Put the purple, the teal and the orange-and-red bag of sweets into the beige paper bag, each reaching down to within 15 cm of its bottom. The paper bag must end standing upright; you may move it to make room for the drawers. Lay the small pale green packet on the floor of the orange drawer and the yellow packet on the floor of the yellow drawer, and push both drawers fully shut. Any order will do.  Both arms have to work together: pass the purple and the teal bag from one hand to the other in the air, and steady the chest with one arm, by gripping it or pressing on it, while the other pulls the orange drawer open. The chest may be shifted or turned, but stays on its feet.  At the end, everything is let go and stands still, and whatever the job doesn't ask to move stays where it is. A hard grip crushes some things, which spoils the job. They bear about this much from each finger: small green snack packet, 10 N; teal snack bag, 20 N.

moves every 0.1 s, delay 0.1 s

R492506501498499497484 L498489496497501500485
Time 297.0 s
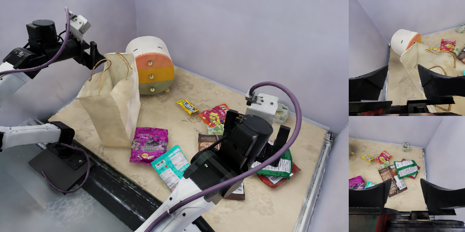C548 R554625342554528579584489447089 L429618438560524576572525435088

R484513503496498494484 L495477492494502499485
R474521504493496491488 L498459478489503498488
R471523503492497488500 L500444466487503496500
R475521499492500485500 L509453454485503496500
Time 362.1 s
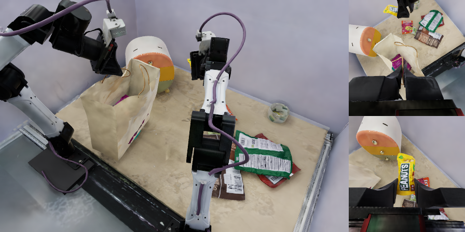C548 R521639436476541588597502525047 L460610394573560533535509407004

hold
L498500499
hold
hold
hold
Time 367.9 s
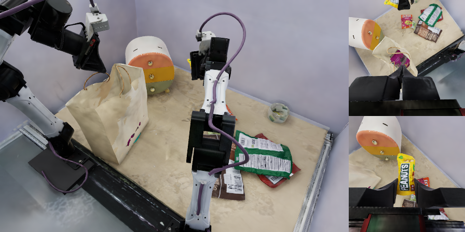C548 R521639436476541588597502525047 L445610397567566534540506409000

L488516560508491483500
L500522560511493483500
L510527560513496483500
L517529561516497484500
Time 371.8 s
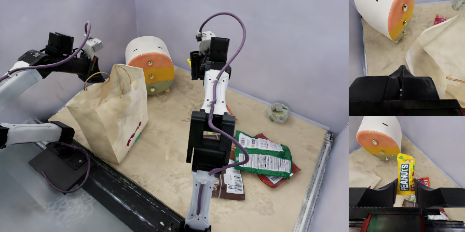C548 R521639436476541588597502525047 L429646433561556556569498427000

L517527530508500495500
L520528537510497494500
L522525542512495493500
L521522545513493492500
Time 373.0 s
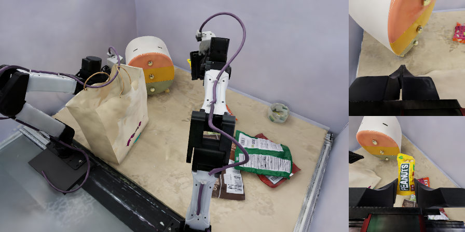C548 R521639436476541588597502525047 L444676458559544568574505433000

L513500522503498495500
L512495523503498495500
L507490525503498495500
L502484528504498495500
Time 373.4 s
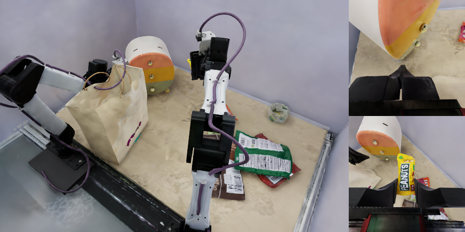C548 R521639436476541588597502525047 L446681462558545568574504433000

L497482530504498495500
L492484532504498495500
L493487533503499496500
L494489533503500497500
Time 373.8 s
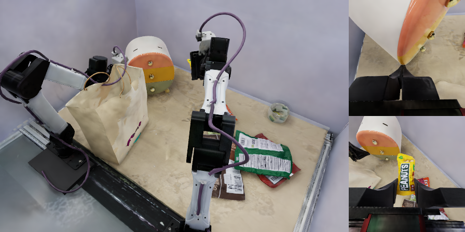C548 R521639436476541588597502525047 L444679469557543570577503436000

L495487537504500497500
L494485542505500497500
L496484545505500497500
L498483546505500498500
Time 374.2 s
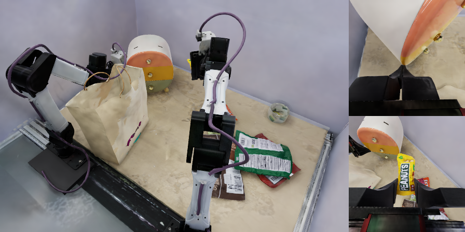C548 R521639436476541588597502525047 L441681478556544570578501437000

L501482546506500498500
L504483545506501498500
L506487541504501498500
L507490540503501498500
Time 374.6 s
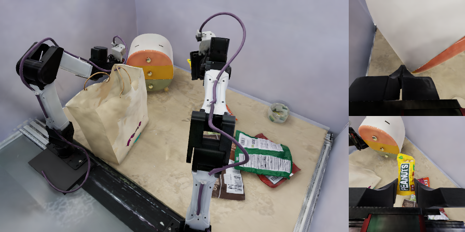C548 R521639436476541588597502525047 L441679491554542573580503440000

L509490537503501497500
L511490535502502497500
L513491530502502497500
L515490528501502497500
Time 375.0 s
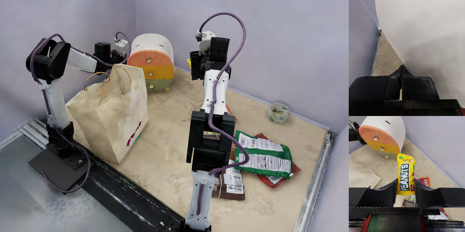C548 R521639436476541588597502525046 L441679502552541575581505442000

L516491523501503497500
L515491521501503497500
L513492514501503497500
L511492508500503497500
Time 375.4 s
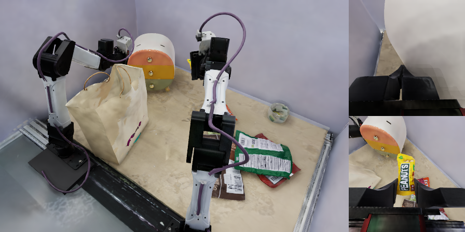C548 R521639436476541588597502525046 L443679508551541576582505443000

L503489494500503497500
L496485483500503497500
L491481473500504497500
L488476464500505497500
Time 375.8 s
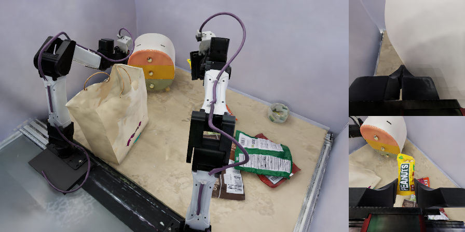C548 R521639436476541588597502525046 L442679505552542575581505441000

L495466460501508497540
L501464458500510498540
L509466455498513500539
L522466451496517500508
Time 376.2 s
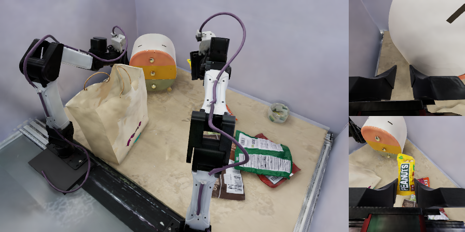C548 R521639436476541588597502525046 L440668495555539574579505439041

L526472452495518501500
L529478453494519501500
L524486465495515500500
L517490477496511499500
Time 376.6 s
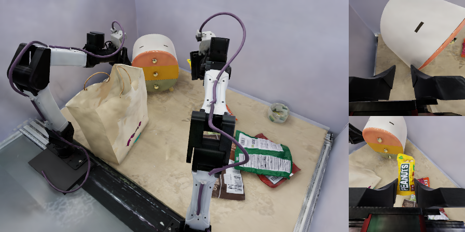C548 R521639436476541588597502525046 L445661484562542566571505430044

L512492486498508498500
L510492490498507498500
L510491491499507498500
L510491491499507498500
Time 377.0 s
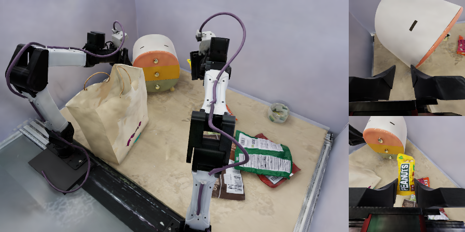C548 R521639436476541588597502525046 L446662483563543564570504429044

L509491492499506498500
L508491495500504498500
L505492498501503498500
L502494501
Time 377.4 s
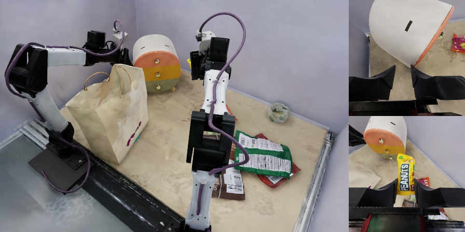C548 R521639436476541588597502525046 L448661480567544560566502425044

L500495503
L499496504
L498496504
L498496504
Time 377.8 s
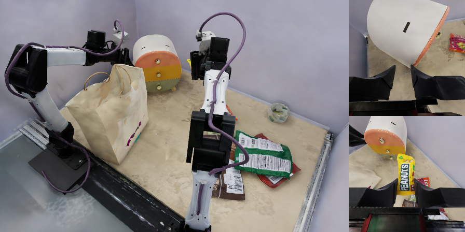C548 R521639436476541588597502525046 L449660480568543559565502424044

L498497504
L498497504
L498497504
L498498504
L498499503
L498499502
L499501501
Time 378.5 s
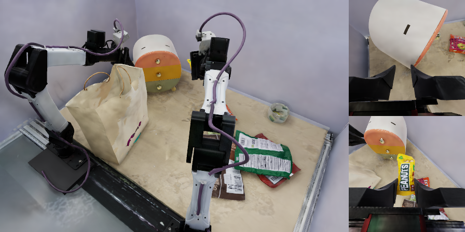C548 R521639436476541588597502525046 L449659480569542559565502424044

L499501501
hold
L498502501
L498502500
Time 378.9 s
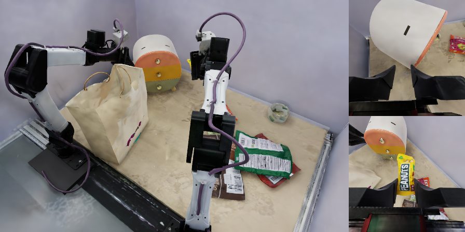C548 R521639436476541588597502525046 L449659480569541560565503424044

L498503500
L499503499
L499503499
L500503499
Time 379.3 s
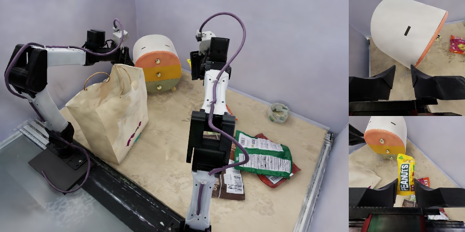C548 R521639436476541588597502525046 L449659481568541560565503424044

L499503499
L499503499
L494503498500502499460
L488504497501504498460
L483505496502506497467
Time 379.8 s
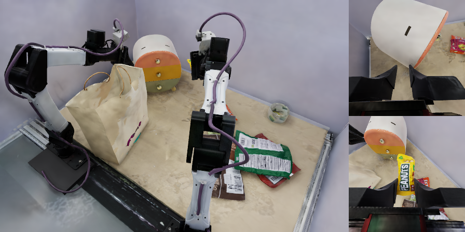C548 R521639436476541588597502525046 L448658481569541560565503424001

L479507494502507497500
L480516502503510496500
L484522511504513495500
L484528521505515493500
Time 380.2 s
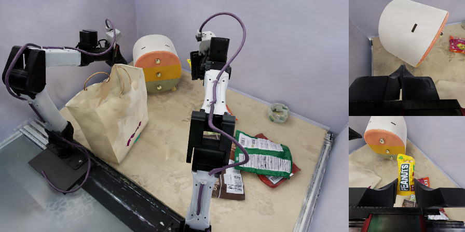C548 R521639436476541588597502525046 L441657483572535560563502422000

L485537526504517493500
L487537527504518493500
L489529527507518492500
L499515526509516493500
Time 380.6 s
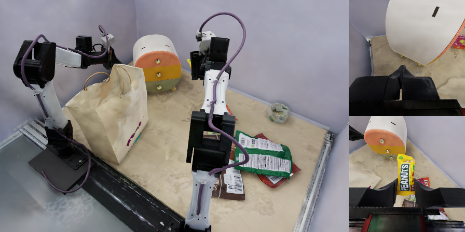C548 R521639436476541588597502525046 L435670492580531552555497417000

L508508523510514494500
L517505517508511496500
L522506513505508498500
L524508510503506499500
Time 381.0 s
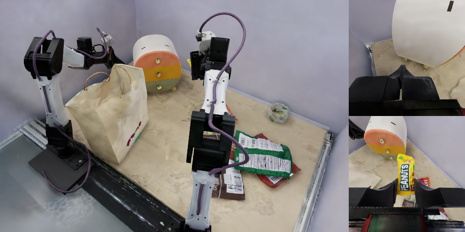C548 R521639436476541588597502525046 L436671499585523548549502413000

L525508508501505499500
L521510510499504499500
L516511513498503499500
L513512516497503499500
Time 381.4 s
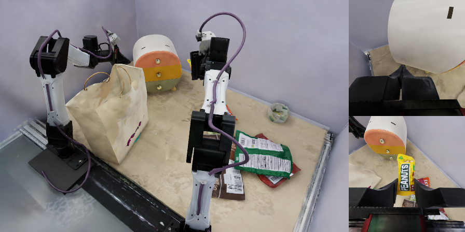C548 R521639436476541588597502525046 L443670502587520544544505410000

L513513515497504499500
L515514514497505499500
L517516512496506499500
L520517511495507499500
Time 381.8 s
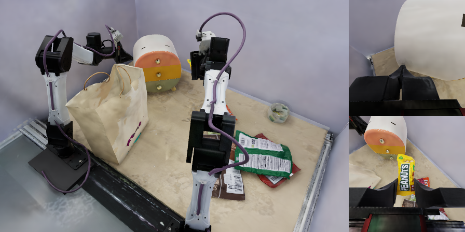C548 R521639436476541588597502525046 L445669509588518544544507410000

L524518509494508499500
L528518507494510499500
L530519505494511498500
L531520503493511498500
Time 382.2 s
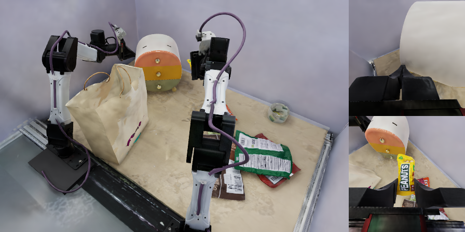C548 R521639436476541588597502525046 L450668516589516542541508409000

L532521501493511498500
L532521499492511499500
L532521498492512499500
L531522496492512499500
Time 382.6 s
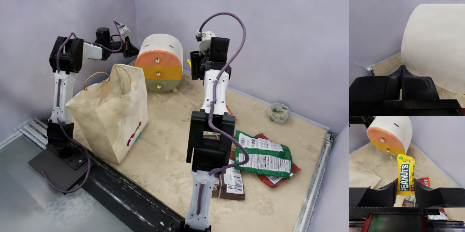C548 R521639436476541588597502525046 L456668521592514538537509407000

L530523495492511499500
L528524492491510500500
L527524491491510500500
L522524488491509500500
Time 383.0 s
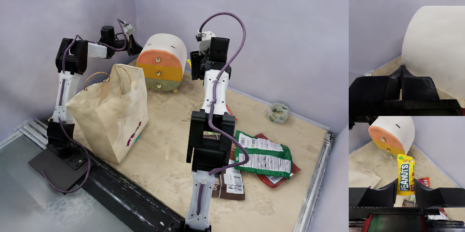C548 R521639436476541588597502525046 L461668524593512534533509406000

L518525486491508500500
L514525485491508501500
L513525485491507501500
L513525485491507501500
